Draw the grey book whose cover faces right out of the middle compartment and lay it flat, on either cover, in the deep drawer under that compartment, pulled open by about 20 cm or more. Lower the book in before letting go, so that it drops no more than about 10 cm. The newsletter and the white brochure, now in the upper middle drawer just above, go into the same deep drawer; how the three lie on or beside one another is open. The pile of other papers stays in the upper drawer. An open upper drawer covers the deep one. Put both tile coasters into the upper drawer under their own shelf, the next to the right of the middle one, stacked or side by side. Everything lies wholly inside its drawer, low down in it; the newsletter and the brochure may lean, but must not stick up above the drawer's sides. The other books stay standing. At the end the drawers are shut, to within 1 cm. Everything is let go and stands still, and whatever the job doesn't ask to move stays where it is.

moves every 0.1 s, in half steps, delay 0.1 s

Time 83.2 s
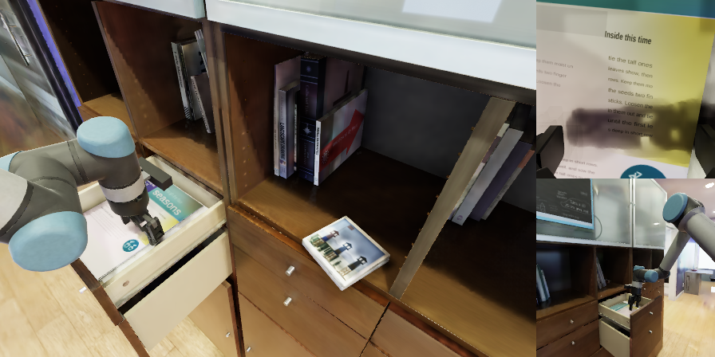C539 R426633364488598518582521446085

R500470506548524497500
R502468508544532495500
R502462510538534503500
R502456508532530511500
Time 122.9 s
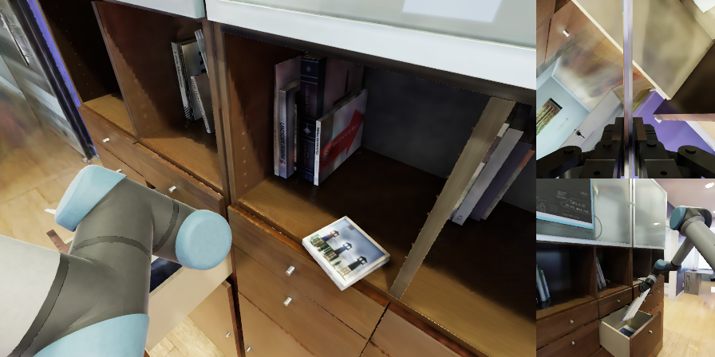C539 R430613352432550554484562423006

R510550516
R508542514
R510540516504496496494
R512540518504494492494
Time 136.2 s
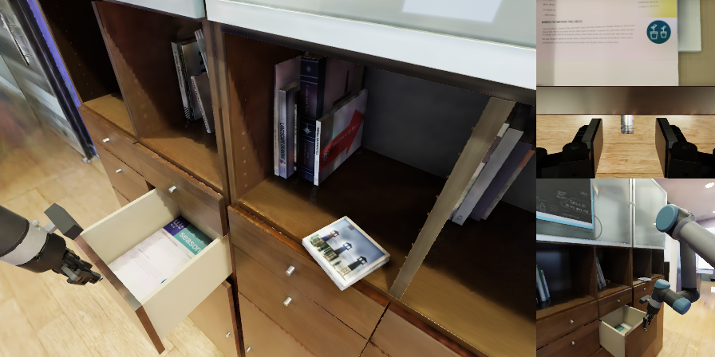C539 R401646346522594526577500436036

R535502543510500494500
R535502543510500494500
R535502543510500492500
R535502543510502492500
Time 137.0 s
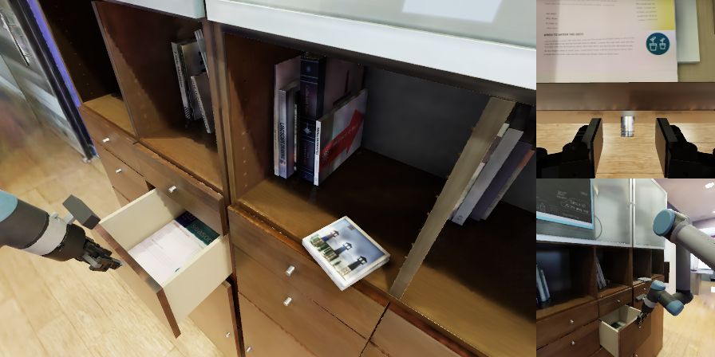C539 R409647356527591532577500436036

R533502539510500492500
R533500541510500492500
R533500541510500492500
R533500541510500492500
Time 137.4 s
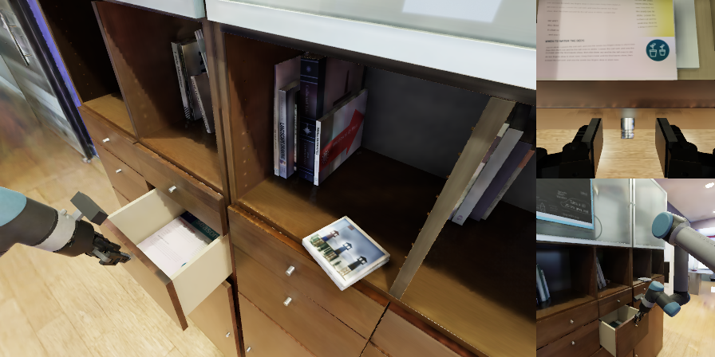C539 R412647360530589536577500436036

R535500543510500492500
R535500543510500492500
R535502543510500492500
R535502543510500492500
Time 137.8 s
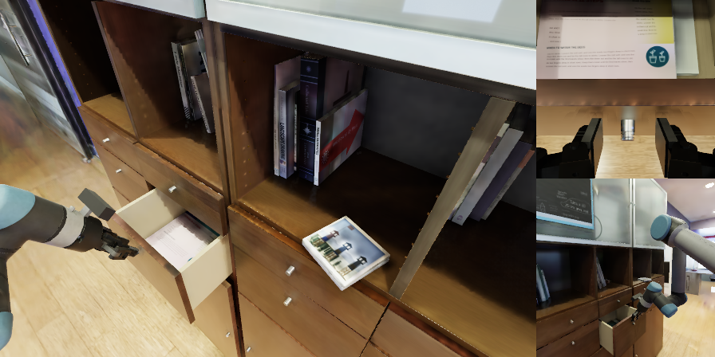C539 R416647365532586539577500436036

R535502543510500492500
R535500543510500492500
R535500543510500492500
R535500543510500492500
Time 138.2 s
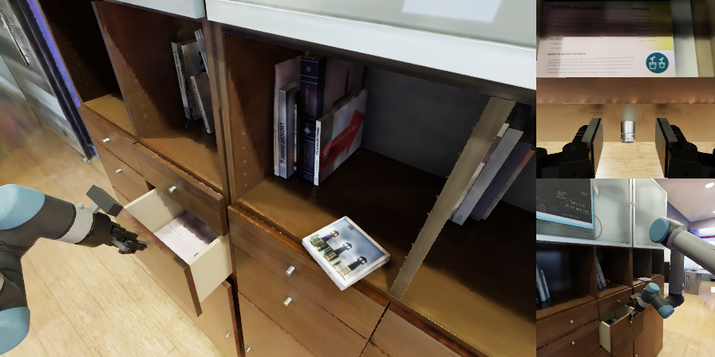C539 R420647369535584542577500436036

R535500543510500492500
R537500543510500492500
R537502543510500492500
R537502543510500492500
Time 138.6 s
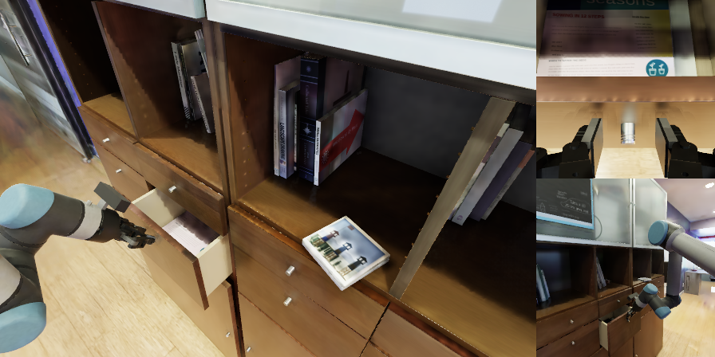C539 R424647374537581545577500436036

R535502543510500492500
R535500543510500492500
R535500543510500492500
R535500543510500492500
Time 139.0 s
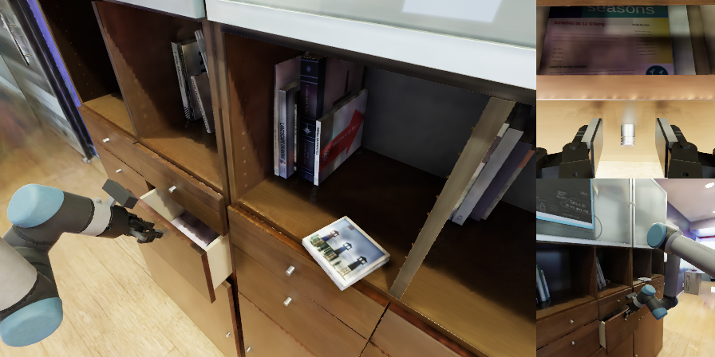C539 R428647379540578548577500436036

R535500543510500492500
R535500543510500490500
R535500543510500490500
R535500543510500492500
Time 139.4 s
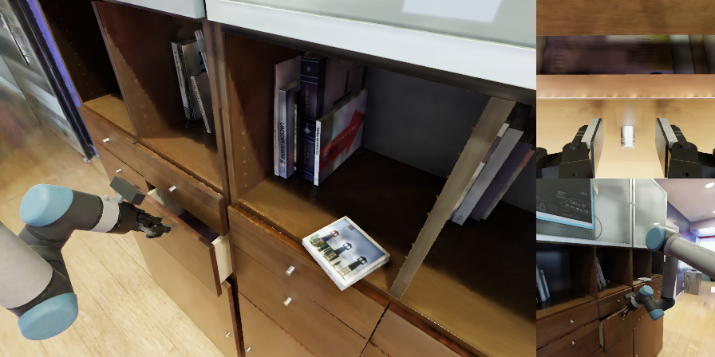C539 R432647383542575551577500436036

R535502543510500492500
R531502539508500494500
R529502535506500496500
R525500531
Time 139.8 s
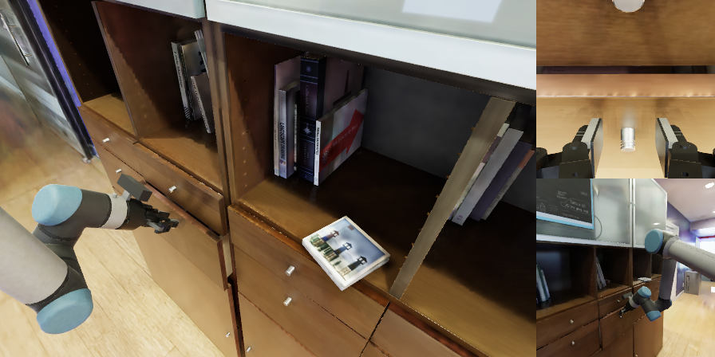C539 R435647388544572553577500436036

R521500527
R515502520
R512502516
R508502510
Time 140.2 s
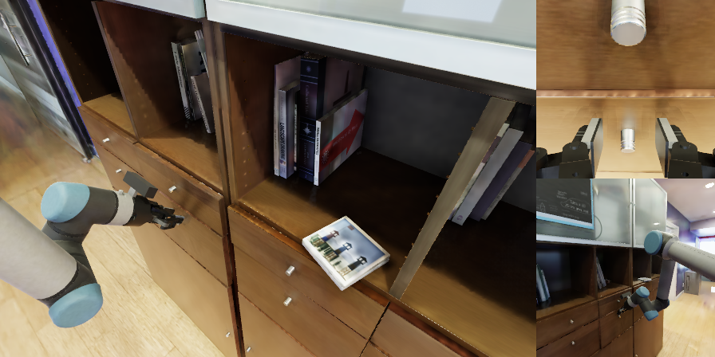C539 R438647391545571554577500436036

R506502508
R500500498
R494498490
R490496482
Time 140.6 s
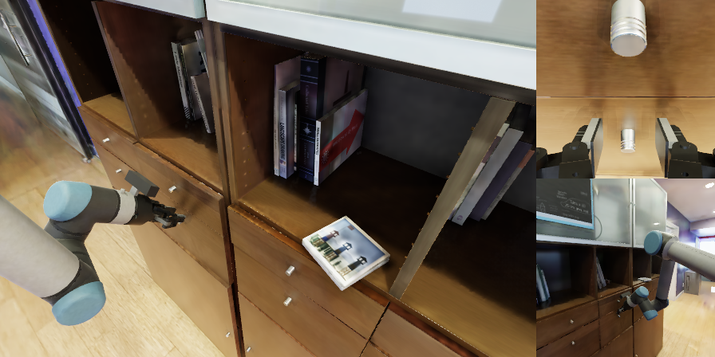C539 R438647391545571554577500436036

R489494478
R489494476
R491492478
R493492478
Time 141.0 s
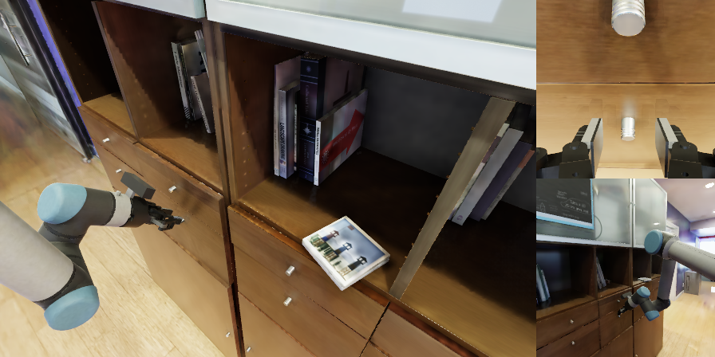C539 R436646388545571554577500436036

R495492480
R494492482
R494494484
R496494486
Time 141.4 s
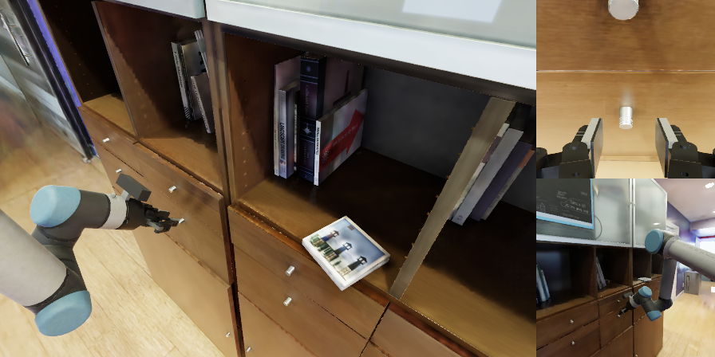C539 R435646386545571554577500436036

R496494486
R498494488
R498494488
R500496490
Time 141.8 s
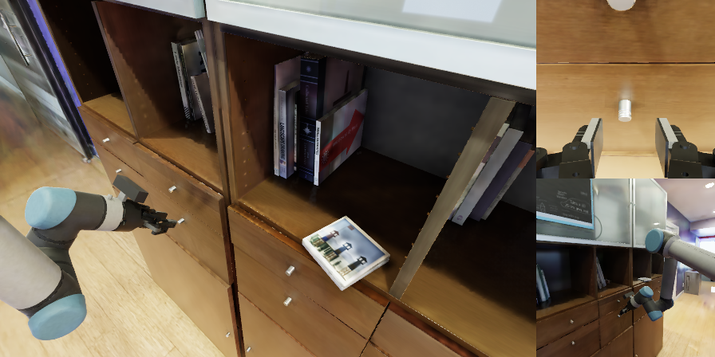C539 R434645385545571554577500436036

R500496490
R500496492
R500496492
R500496492
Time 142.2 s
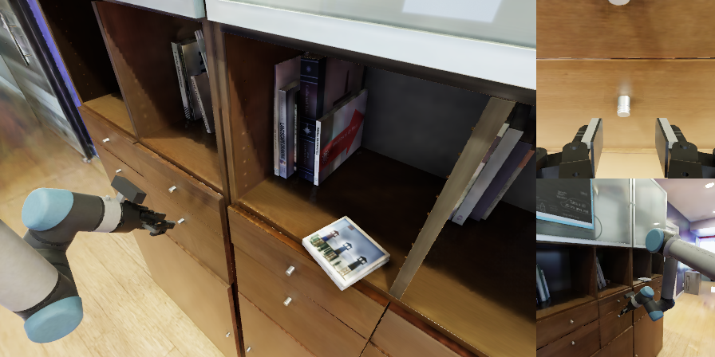C539 R433645384545571554577500436036

R500496492
R500496492
R500496492
R500496492
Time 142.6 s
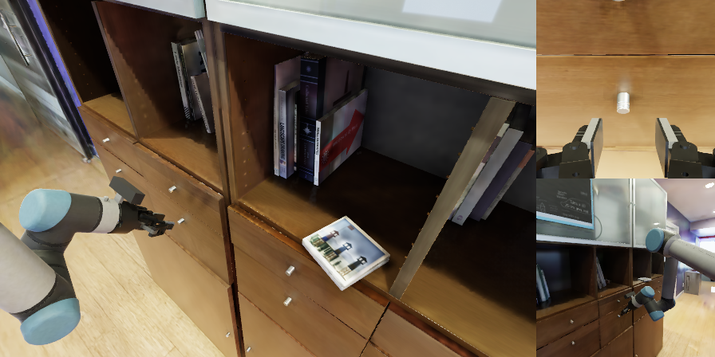C539 R433645383544571554577500436036

R500496492
R500496492
R502496494
R502496496
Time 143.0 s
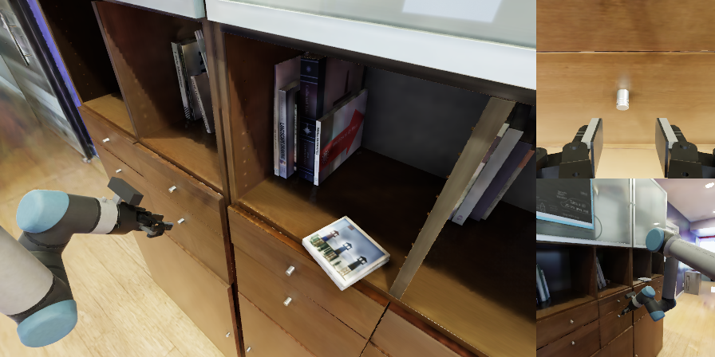C539 R432645382544571554577500436036

R504496496
R504498498
R504498498
R504498498
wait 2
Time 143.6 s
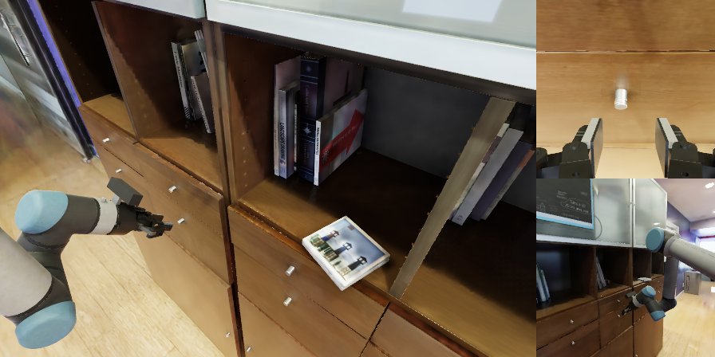C539 R433644382545571554577500436036

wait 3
R512496496502500500500
R547482479506500500500
R599462455510500498500
R658436418516500496500
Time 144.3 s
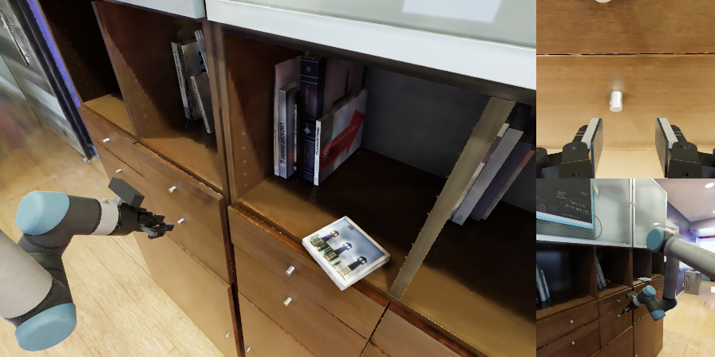C539 R436643380545570555577501436036

R711410375522500493500
R677422393518500492500
R700404355520500489500
R713388319522500483500
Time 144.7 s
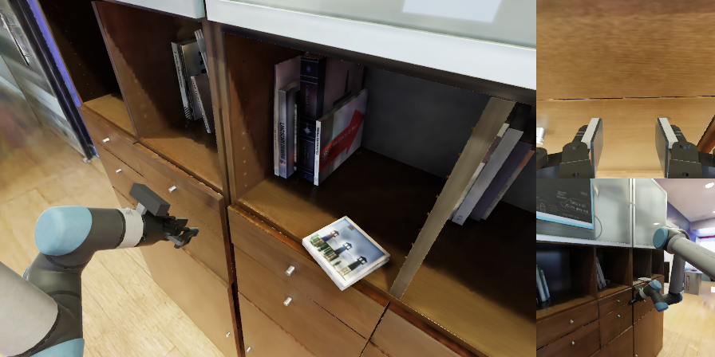C539 R458634367546565561577504436036

R670408348518500484500
R679392315521502481500
R628420359514502484500
R632406331517502480500
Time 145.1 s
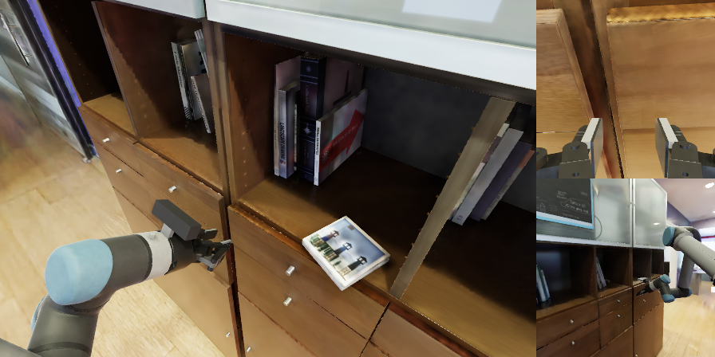C539 R480622347551556566577504437036

R627400317515502478500
R619400313515502478500
R596416338511502480500
R565440386508500486500
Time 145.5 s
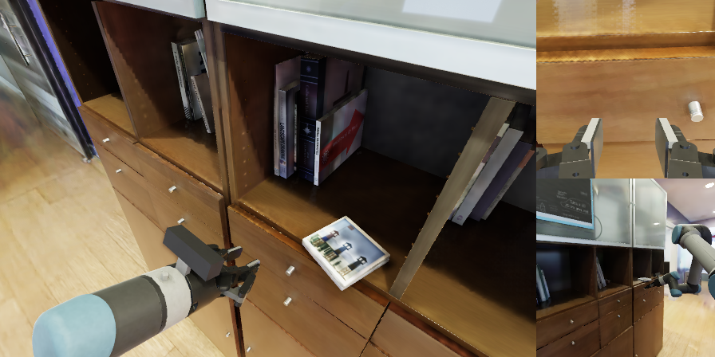C539 R494610326556547568577502436036

R538464431504500492500
R521480463
R510490482
R506496492
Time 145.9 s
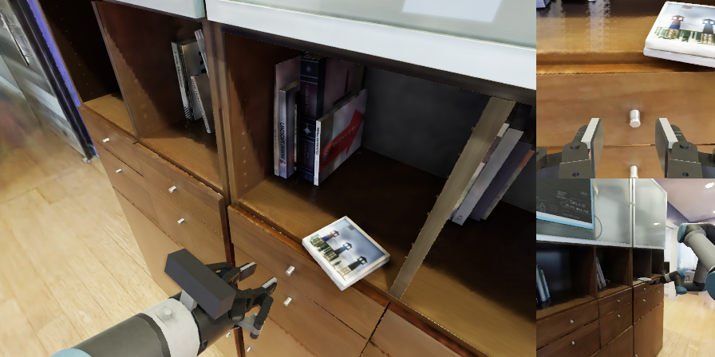C539 R498606318557544569577501436036

R504498498
hold
hold
hold
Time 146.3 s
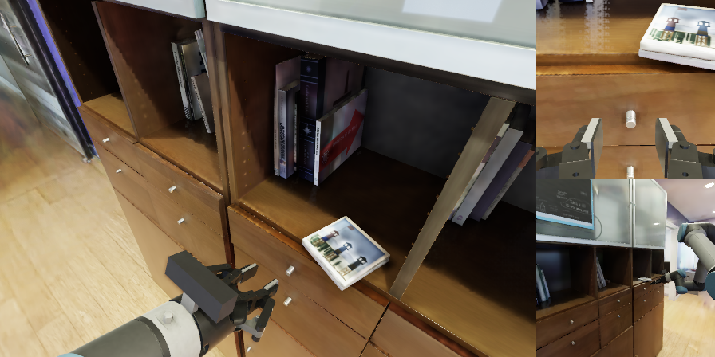C539 R499606318557544569577500436036

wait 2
R504510506
R510518512496500502500
R514528518494500504500
R517536522494500506500
R517542524492500508500
R517544526492500508500
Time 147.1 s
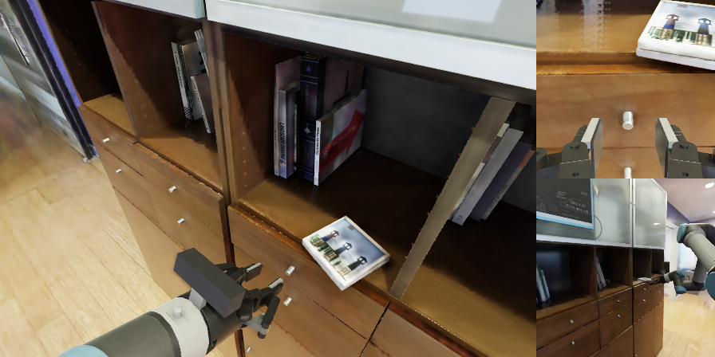C539 R501608319557546568577500436036

R517542526492500508500
R517542526492500508500
R517544526494500508500
R517544526494500508500
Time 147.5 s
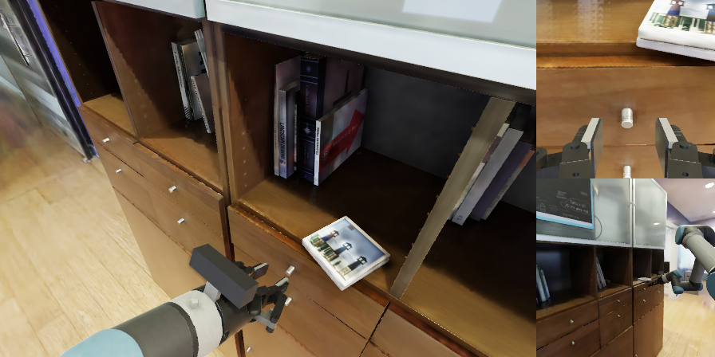C539 R504612322556550566577500436036

R517546526494500508500
R517546526492500508500
R517546526492500508500
R513538522494498506500
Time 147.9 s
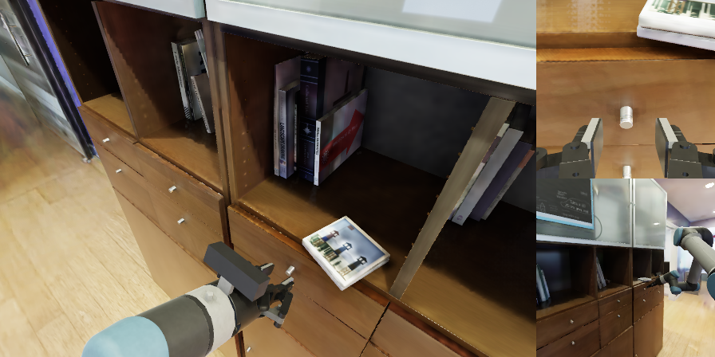C539 R507617325554553565576500436036

R513538522494498506500
R513538524494498506500
R513536522496500506500
R513534522
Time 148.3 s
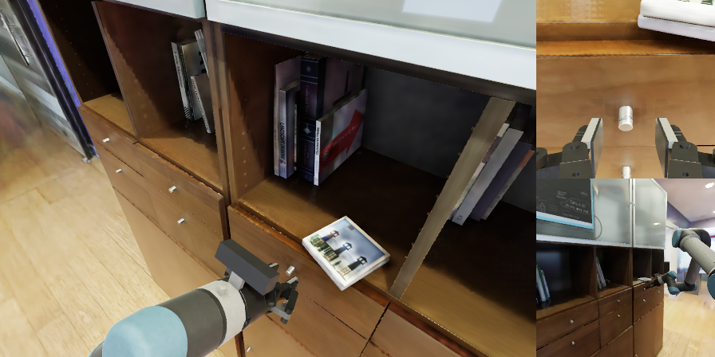C539 R509620328553556564577500436036

R511532522
R508524516498500502484
R504520512498500502484
R500514508498500502484
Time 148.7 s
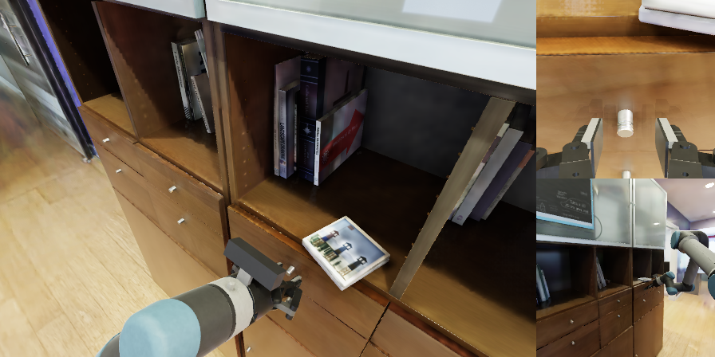C539 R510623330553557563577500436036

R498512506
R496510504500500502493
R496510502
R496510502
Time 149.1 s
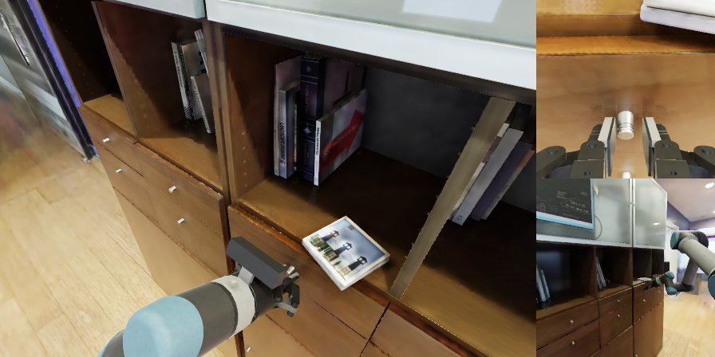C539 R511623330553558563577500436020

R498506502
R498504502
hold
hold
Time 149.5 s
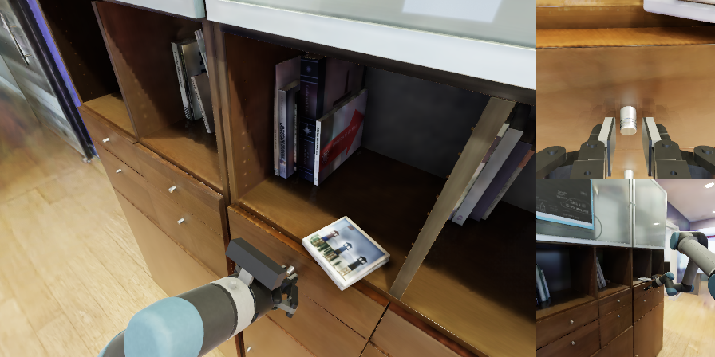C539 R510625330552558563577501436020

hold
R500498500500500498493
R500498500500500498493
R500498498500500498493
hold
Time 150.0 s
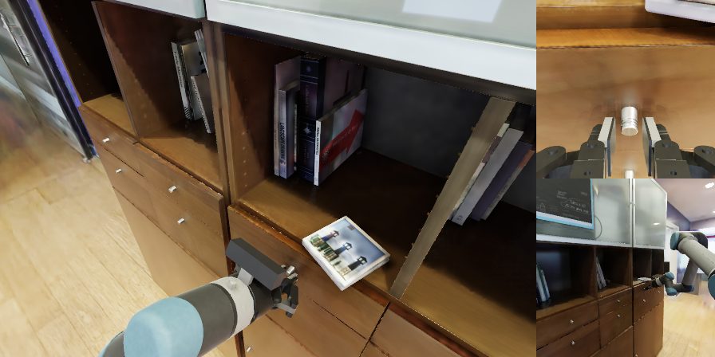C539 R510624331553557563577500436015

hold
hold
hold
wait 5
R500500500500500502488
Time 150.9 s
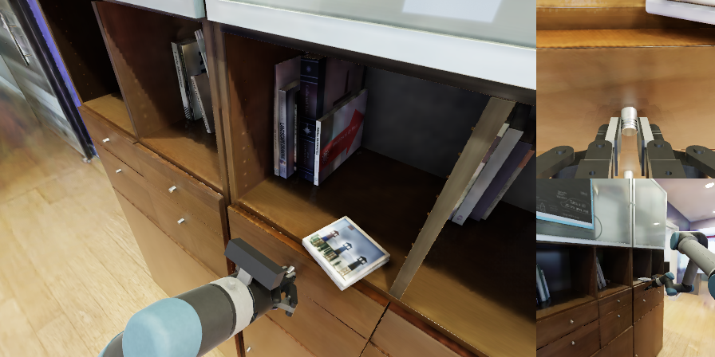C539 R510624330553557563577500436013

R502500500500500502488
R502500500500500502488
hold
R500496500500500500489
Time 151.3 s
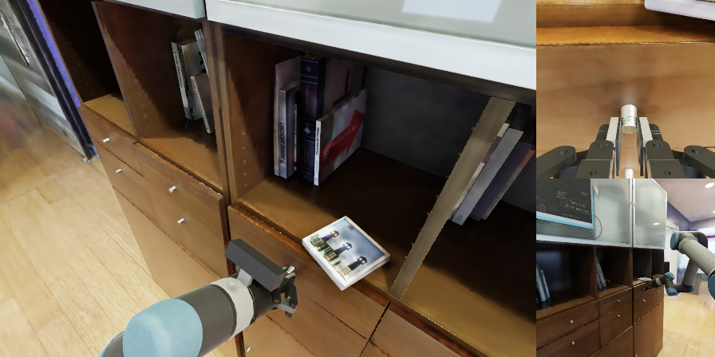C539 R510625330552558563577501436011

R500496500500500500489
R500496500500500500489
R500496500
R500496500
R500496500
R500496500
R492496492
R484496482
R479496473498500500490
R473496469
R471496465496500500490
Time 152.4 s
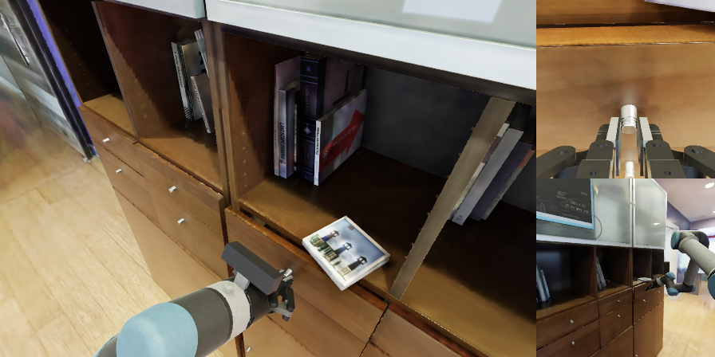C539 R508624328552558562577501436011

R469496463
R469496463496498502490
R469496463
R469496463496498504490
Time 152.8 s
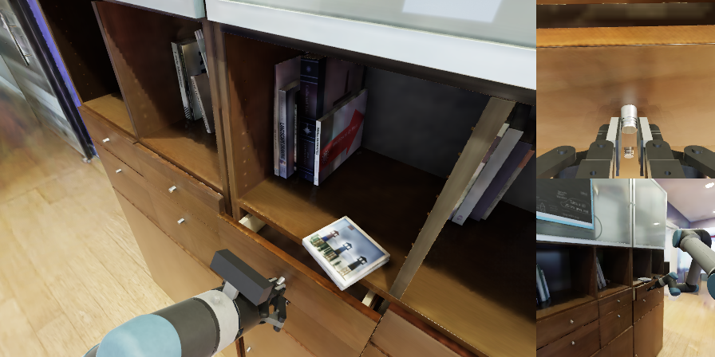C539 R504624323551560562577500436011

R469496463494500504490
R469496463494500506490
R469496463492500506490
R469496463492500506490
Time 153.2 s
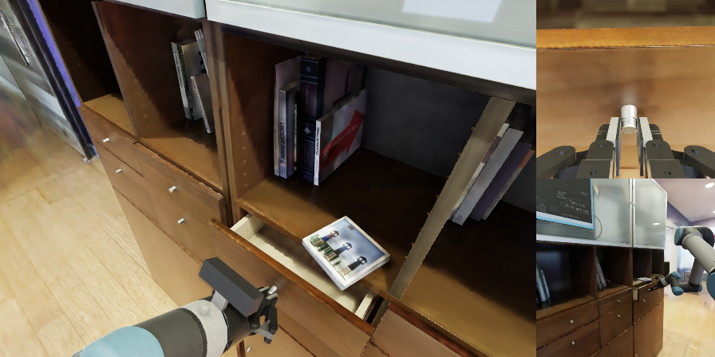C539 R500624319550562560577501436011

R469496463492500506490
R469496463490500508490
R471496465490500508490
R471496465490500508490
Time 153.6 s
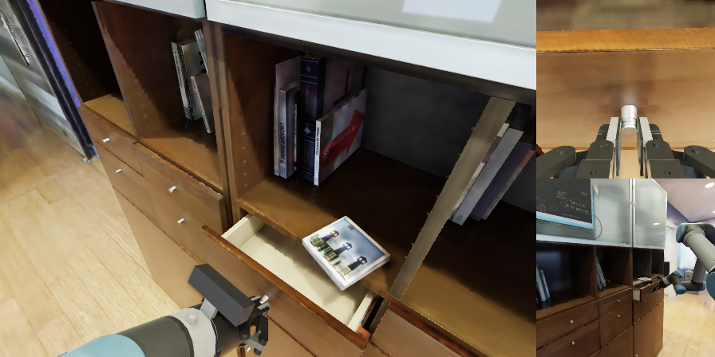C539 R496624314548566558577501436011

R471496465490500508490
R469498463492500506490
R469498463492500506490
R469498461492500506490
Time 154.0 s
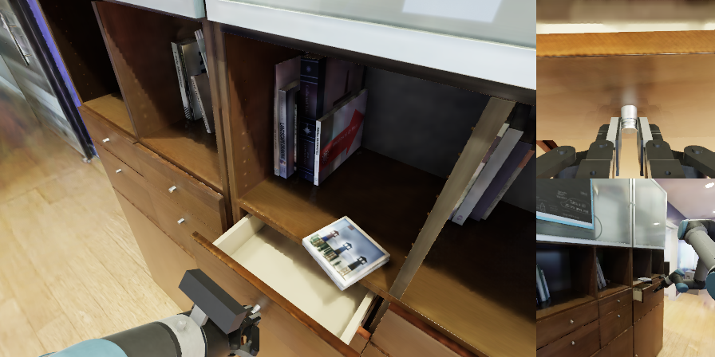C539 R493624310546570555577501436011

R469498461490500508490
R469498461490498508490
R469498461490498508490
R469498461490500508490
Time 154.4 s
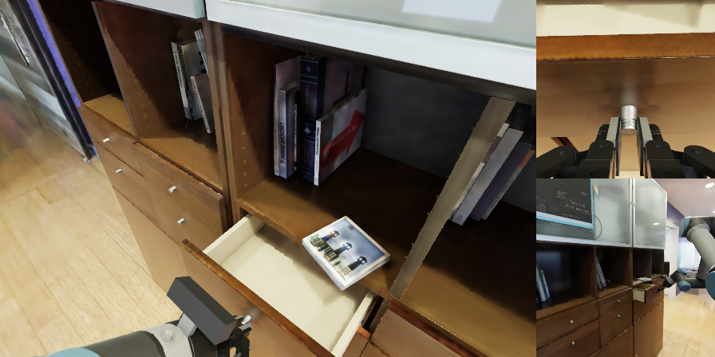C539 R489624305543573552577501436011

R469498461490500508490
R469498461490500508490
R467498461490500508490
R467498461490500508490
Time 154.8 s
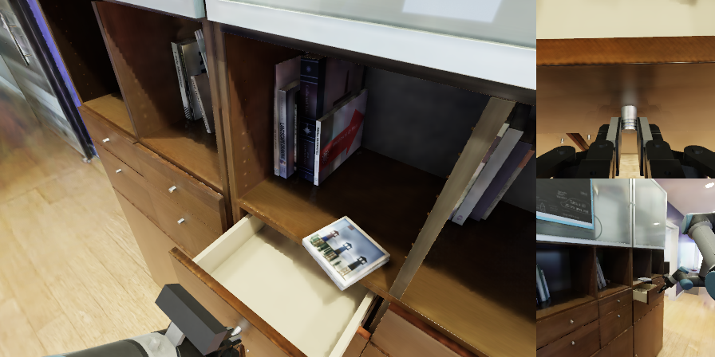C539 R485624300541577549577501436011

R467500461490500508490
R469500461490500508490
R469500461490500508490
R471500465492500506490
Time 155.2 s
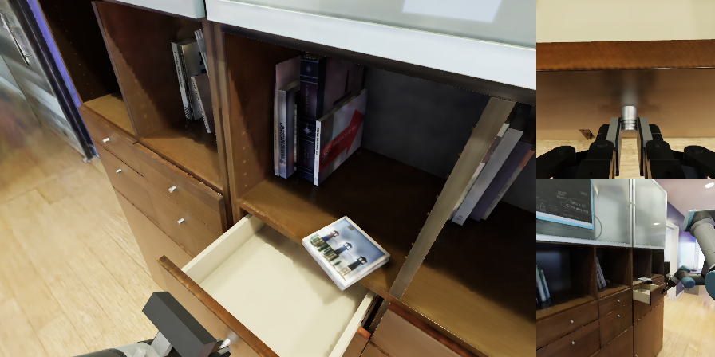C539 R481623296538580546577500436011

R473500467494500504490
R479500473
R483500478
R488500486
